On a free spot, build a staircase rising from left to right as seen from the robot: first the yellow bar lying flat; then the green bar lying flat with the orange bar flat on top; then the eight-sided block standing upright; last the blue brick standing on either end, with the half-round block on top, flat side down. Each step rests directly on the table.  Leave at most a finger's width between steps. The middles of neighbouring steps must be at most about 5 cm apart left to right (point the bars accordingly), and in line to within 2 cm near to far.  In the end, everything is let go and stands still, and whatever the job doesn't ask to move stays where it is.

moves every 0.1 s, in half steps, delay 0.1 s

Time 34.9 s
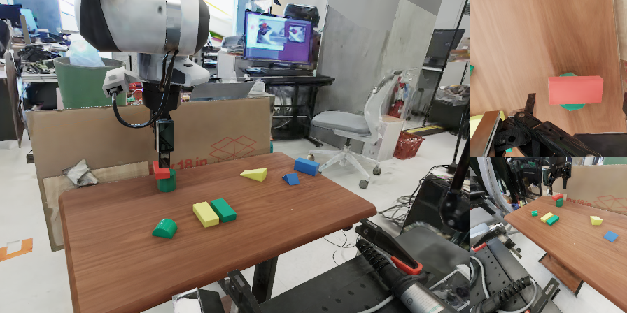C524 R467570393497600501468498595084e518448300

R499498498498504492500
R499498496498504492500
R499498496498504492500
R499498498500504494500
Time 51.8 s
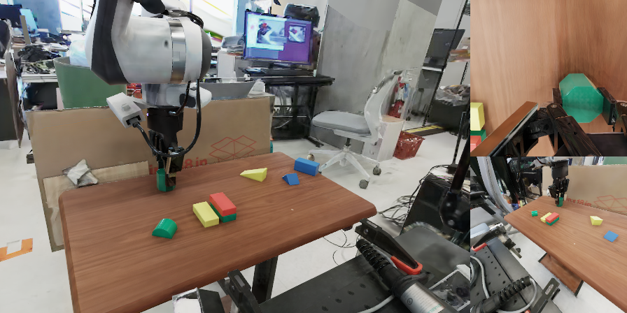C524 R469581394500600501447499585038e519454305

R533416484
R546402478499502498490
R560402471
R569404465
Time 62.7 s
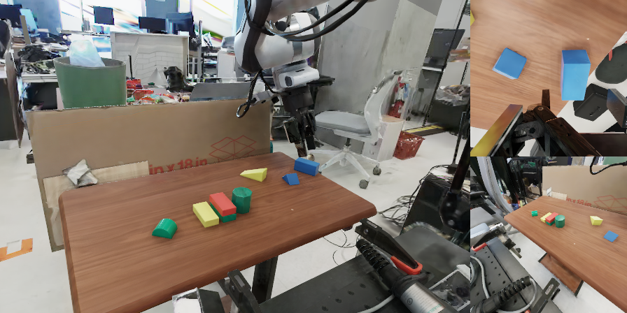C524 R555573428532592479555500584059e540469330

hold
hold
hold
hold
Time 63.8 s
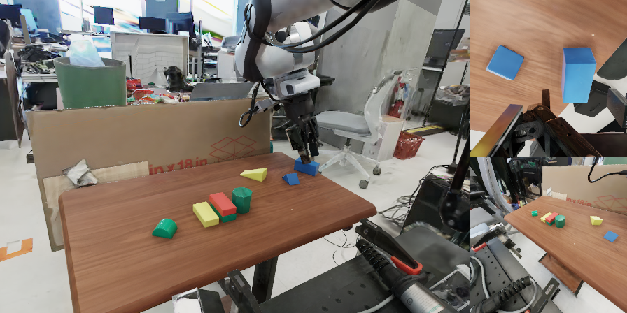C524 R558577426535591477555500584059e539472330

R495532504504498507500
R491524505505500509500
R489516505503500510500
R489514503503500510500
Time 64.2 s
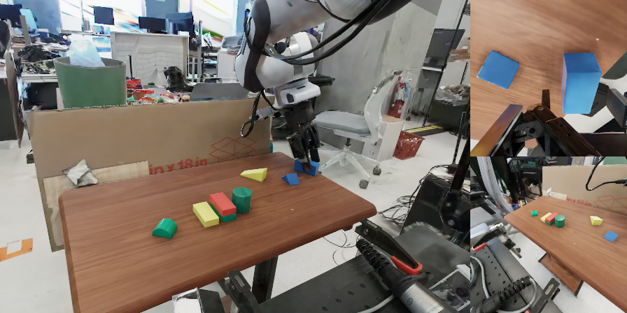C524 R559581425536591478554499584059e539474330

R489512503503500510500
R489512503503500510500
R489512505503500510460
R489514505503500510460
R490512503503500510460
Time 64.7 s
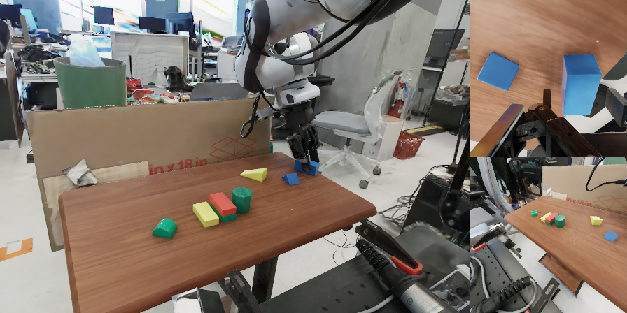C524 R558582426536591478554499584052e539474330

R494508502502500508460
R498500501499500504463
R498496499499500504471
R498486499499500502472
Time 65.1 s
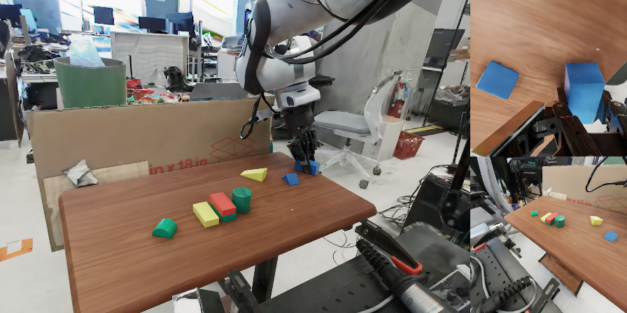C524 R558583426533592479554499584029e539474330

R498476499499500502472
R484464501505492511490
R471456500511484522490
R460456498516476531490
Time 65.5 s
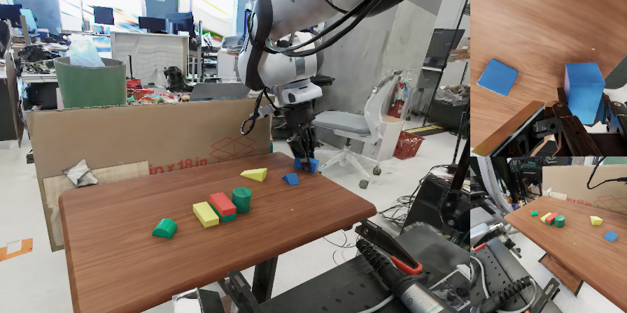C524 R557582428530594482552499585029e539471330

R453458489517472535490
R452464481516470539490
R455470474514470540490
R458474473513468542490
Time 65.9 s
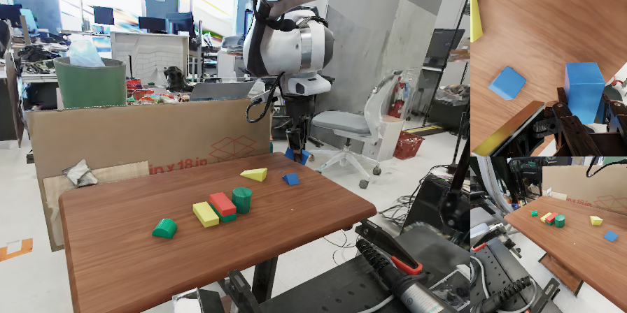C524 R550577430514599495540499592029e539460327

R460476472513468542490
R465476475511468545490
R470476476510470545490
R472476475508470546490
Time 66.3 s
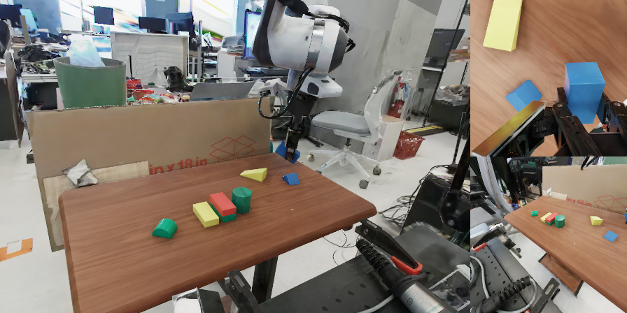C524 R542576428492600502524500597029e543449325

R473476475508470546490
R475478472506468546490
R476480470503468545490
R477482465501468546490
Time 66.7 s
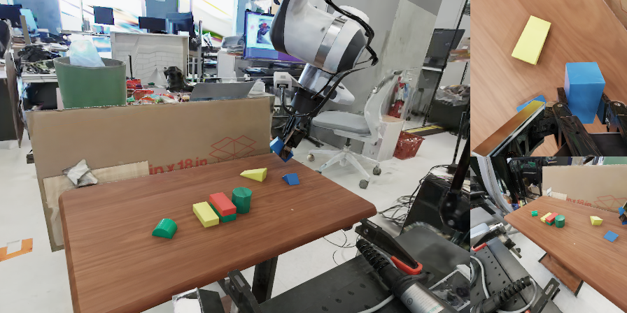C524 R536573425468595503508499600029e553443326

R478484461497468547490
R480484456496468547490
R481486451493470546490
R482486449491470547490
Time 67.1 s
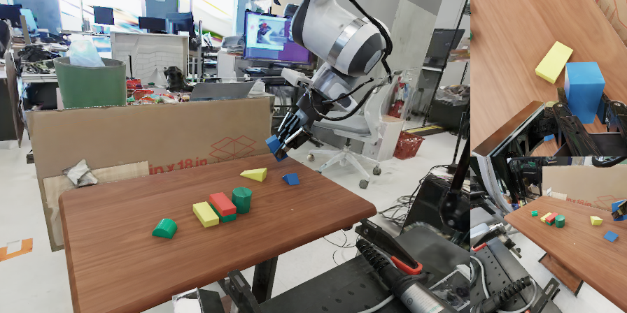C524 R531571420447585496491499600029e562442328

R484486446489470545490
R485488442487470546490
R486492440484470544490
R486500433482470543490
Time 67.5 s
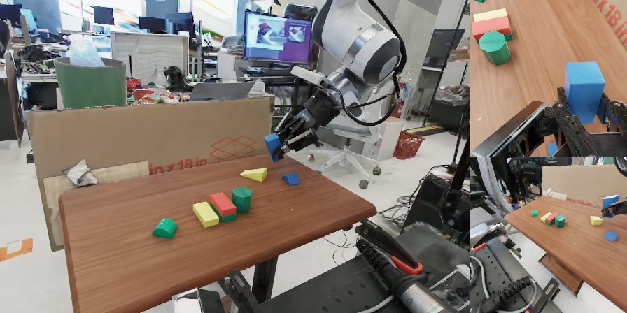C524 R527566410430570483475498597029e569442330

R488506426482470543490
R488512420480472537490
R490514417481474533490
R497518440484480522490
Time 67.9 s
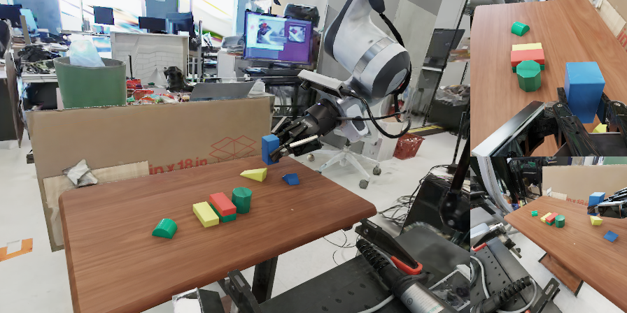C524 R523564398420551468461497592029e574446333

R498520446485484513490
R500520452488488508490
R502518451487488506490
R508520456489490503490
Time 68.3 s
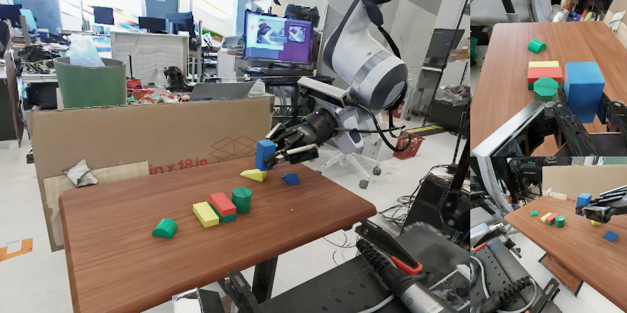C524 R519564391418542461456496589029e575448334

R510522457488492502490
R514526462489494499490
R514526464491494498490
R515526468491496497490
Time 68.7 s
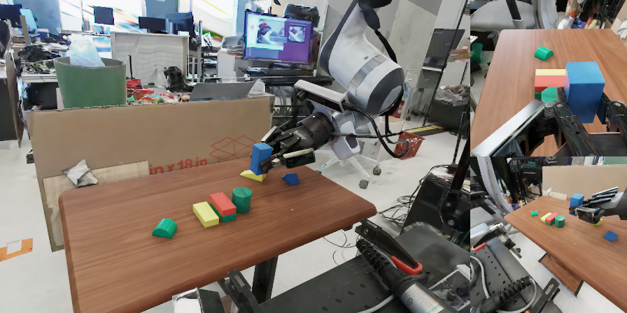C524 R516564387418539458453496588029e575449334

R514526471491496497490
R518524476491496497490
R517528480493498496490
R518532482492498494490
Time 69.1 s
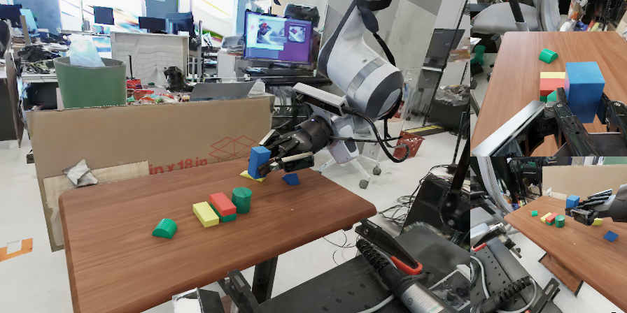C524 R515565384418538457452496588029e575449334

R518532484492498494490
R519530488492498494490
R520530490494498494490
R520528492494498494490
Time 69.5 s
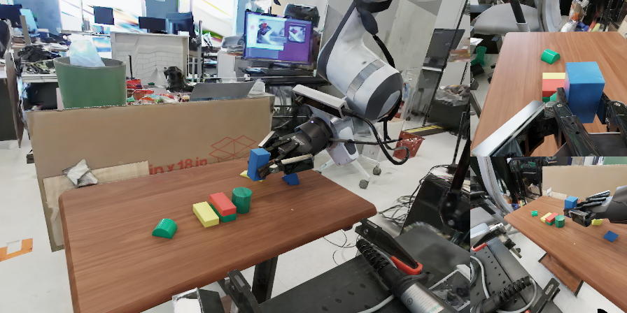C524 R515565383418537457452496588029e575449334

R520526492494498494490
R520526492494498494490
R520526492494498494490
R517520495494498494490
R513512500496498495490
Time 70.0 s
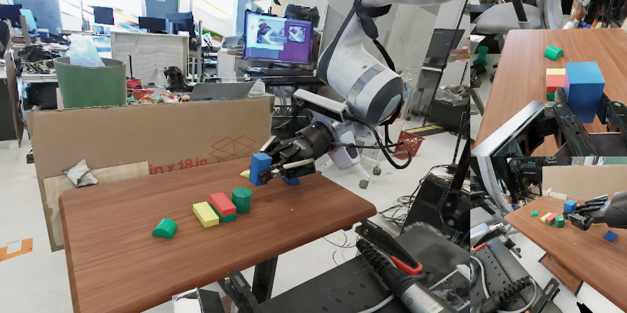C524 R517568382418537456452498588029e575450335

R506502505
R499496504
R497494503
R496494499
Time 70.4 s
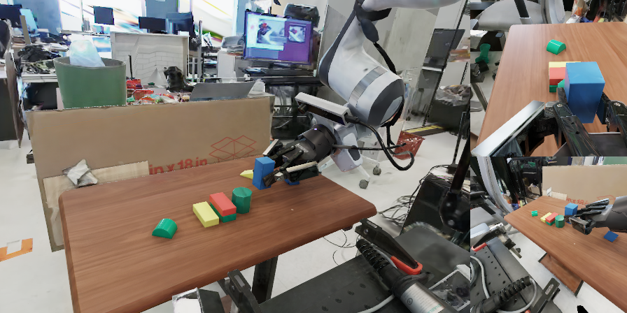C524 R518569382419539456452499588029e575451335

R497496497
R501498496
hold
hold
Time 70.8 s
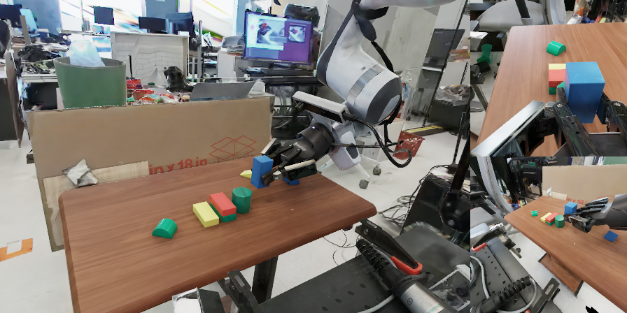C524 R517569382420539455451500587029e574451335

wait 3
R499516498
R497530497
R497544497
R496552501
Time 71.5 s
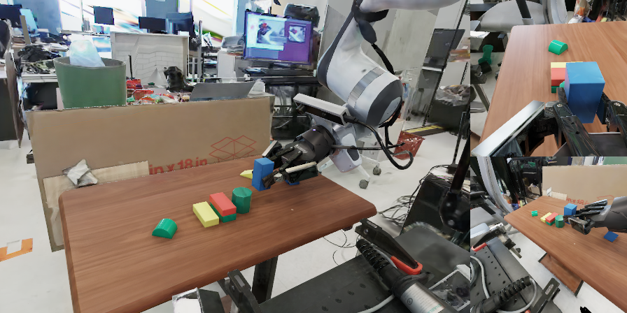C524 R518570381420538454451501587029e574452336

R495550506
R495544510505502503490
R494534514507502502490
R492526515507502502490
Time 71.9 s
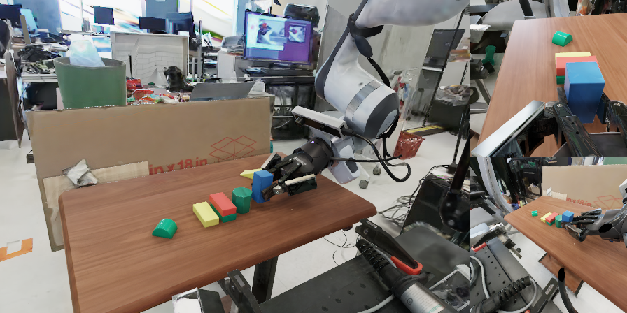C524 R518576379420537453451504587029e574456337

R493518517509502502490
R493514517509502502490
R492510515509502502490
R493510512509502502490
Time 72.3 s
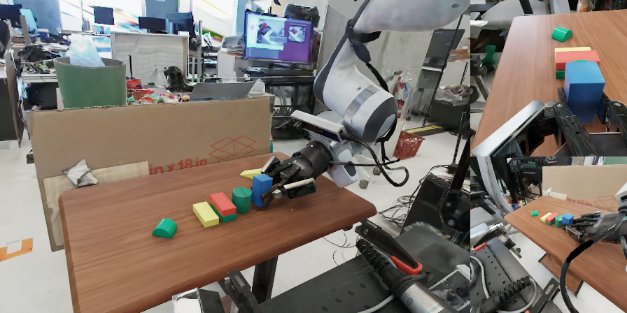C524 R518578380420537453451504587029e574458338

R493510512507502502490
R493510512507502502490
R493508511507502502490
R492504509
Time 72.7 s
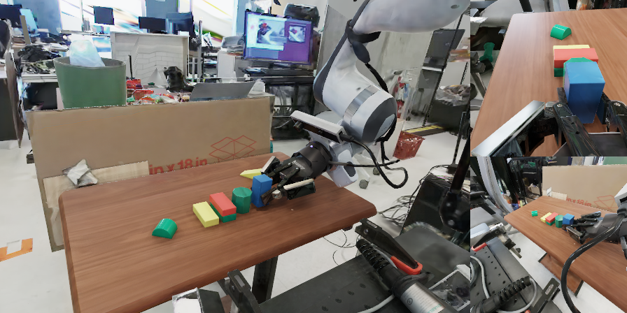C524 R518579380420538454451502587029e574458338

R495502506
R497500505
R499500504499504502531
R501500502499502502531
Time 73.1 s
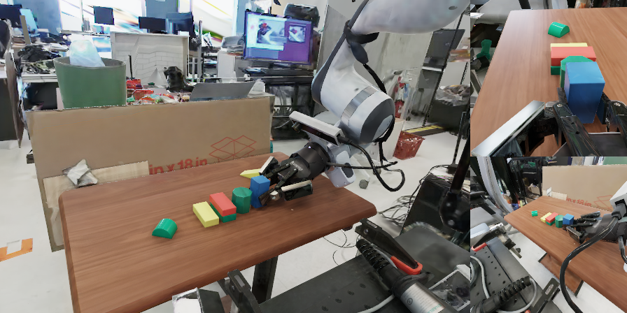C524 R517580381420539455451500587029e574459338

R500500500498502501531
R500498500498500501522
R500488500500500500514
R500478500500500500505
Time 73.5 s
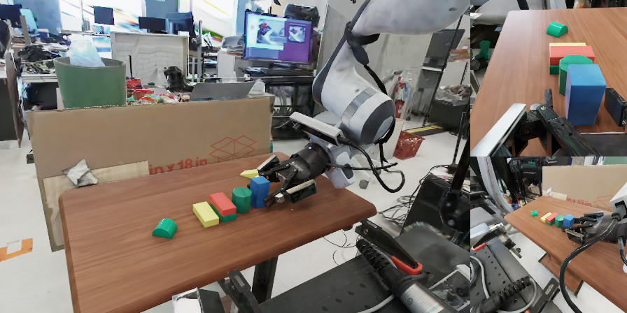C524 R517580381419539455451500587057e574459338

R499454498
R496428495499502498500
R483412484505510488500
R469402472508516477500
